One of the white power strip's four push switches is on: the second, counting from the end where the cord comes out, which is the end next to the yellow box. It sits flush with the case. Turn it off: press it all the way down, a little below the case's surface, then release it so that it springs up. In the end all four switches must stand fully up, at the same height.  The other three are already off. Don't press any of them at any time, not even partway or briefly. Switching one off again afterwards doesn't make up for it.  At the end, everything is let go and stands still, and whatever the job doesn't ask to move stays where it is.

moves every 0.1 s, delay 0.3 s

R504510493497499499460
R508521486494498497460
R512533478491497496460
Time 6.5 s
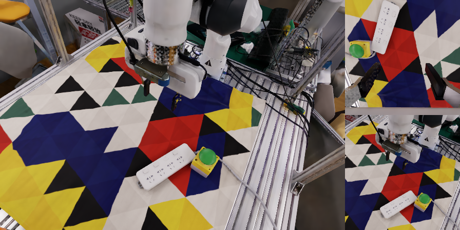C553 R502608343502600499415502553081e560507440

R515541474490496495460
R516544473490495494466
R513534479492496495484
R511533480492496495500
R511533479490496495500
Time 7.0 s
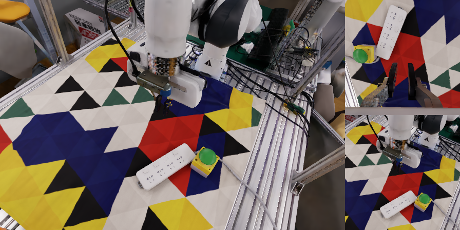C553 R505617338505599491414509551008e559507437

R512537477489496495500
R510531482491496496500
R509535483492496497500
R509537483491496496500
R509540482489496496500
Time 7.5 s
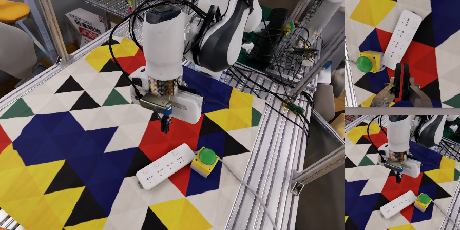C553 R509630331511597480413519545000e555510429

R507534486492497497500
R504533490493497497500
R502528491493498497500
R501523491492498497500
R499520490493498498500
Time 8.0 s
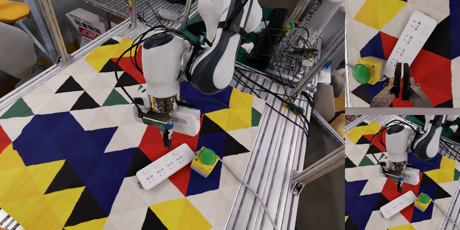C553 R512644326517594471412528539000e550513420

R498516490494498498500
R498510490496499499500
R498508490496499499500
R498507490496500499500
R499508491495499499500
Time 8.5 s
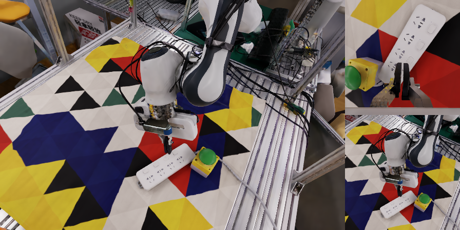C553 R513653326521592466412532534000e546517414

R498509492495499499500
R498510492496499499500
R497509492496500499500
R497505492497500499500
R497502492
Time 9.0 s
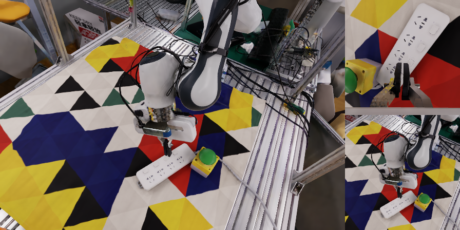C553 R514656325522591464412534532000e544518412

R498500492
R498499493
R499499493
R499500494
R498501496
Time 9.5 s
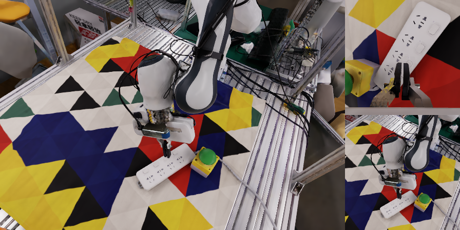C553 R513658324523590463412535532000e543519411

R499501498
hold
hold
hold
hold
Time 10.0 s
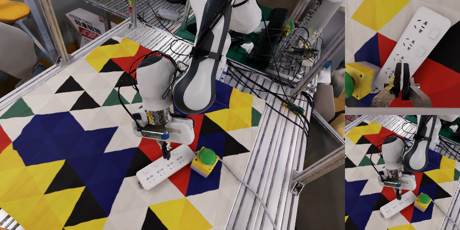C553 R513658323523589461412536531000e542520411

hold
R501505501
R502509501
R502510501
R501512501
R500512501
R499511500
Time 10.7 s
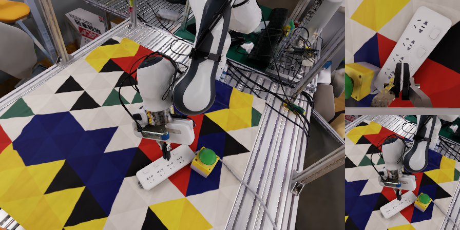C553 R513659323523589461412536531000e542520410

R499511499
R499511499
R499509498
R499506499
R499504499
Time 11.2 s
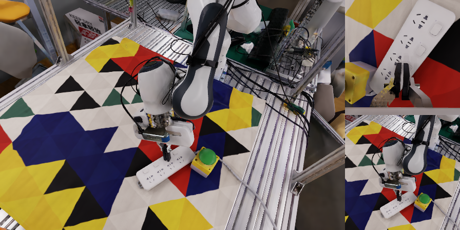C553 R514663323523589461412536531000e540522408

R499504500
R500504500
R499504500
R500504500
R500504500
R500504500
R500504500
R500504500
R500504500
R500504500
R500504500
R500499500
R500494501
R500482501
R500470501
R496453508500500500540
R493436517501500500540
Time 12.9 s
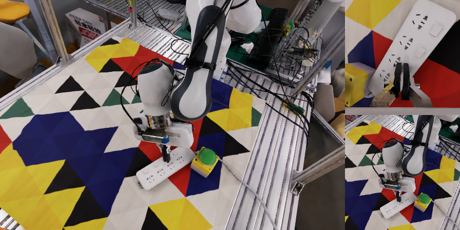C553 R513664323523589461412536531000e540523408

R492427526501500499540
R494424535502500499540
R501442534502500499535
R507461530503499499519
R511479525503499499506
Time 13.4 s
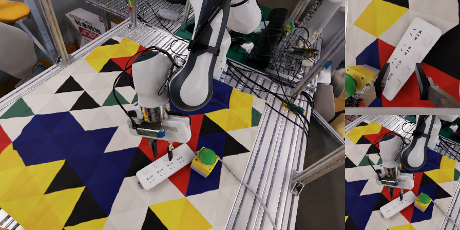C553 R508652322522589459412536531052e543519413

R512490520504499498500
R510493517504499498500
R509491515504499498500
R506489512
R504488509
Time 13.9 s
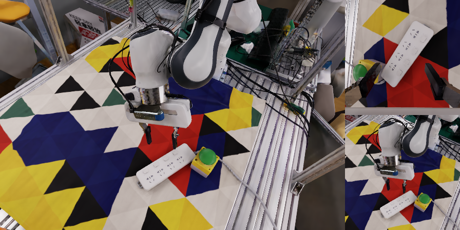C553 R507642326522588458412536531079e548513422

R502490505
R502494503
hold
R501502499
R500504497
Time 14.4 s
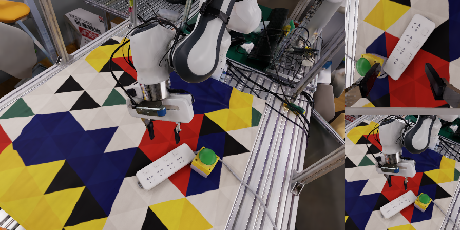C553 R509639330523589461412537531079e550512425

R499503497
R498503497
R497503497
R497503497
R497503497
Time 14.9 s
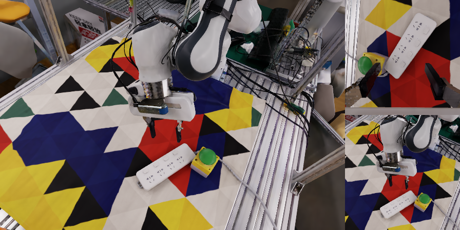C553 R510639331523589461412537531079e551511426

R498503497
R498503497
R498502497
R498501496
R498501497
R498500498
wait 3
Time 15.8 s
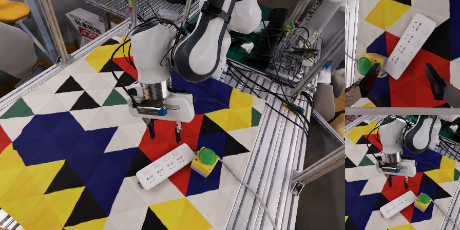C553 R510640330524589461412537531079e550511425

hold
hold
hold
hold
hold
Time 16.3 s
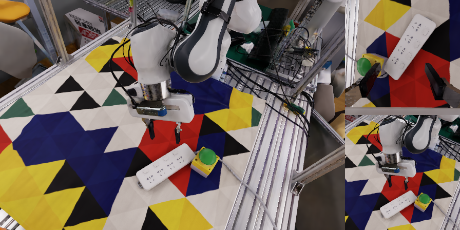C553 R509640330523589461412537531079e550512425

hold
hold
hold
hold
hold
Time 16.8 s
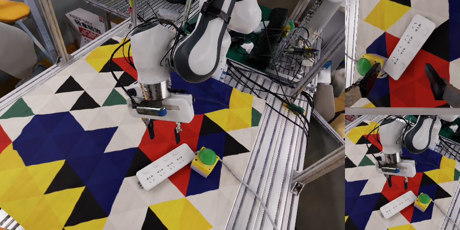C553 R509640330523589461412536531079e550512425

hold
hold
hold
hold
hold
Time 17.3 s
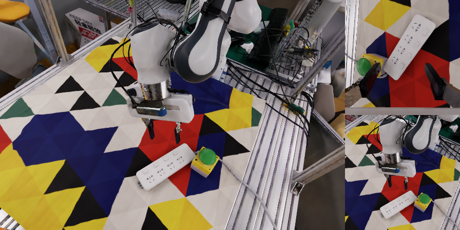C553 R509640330523589461412536531079e550512425

done
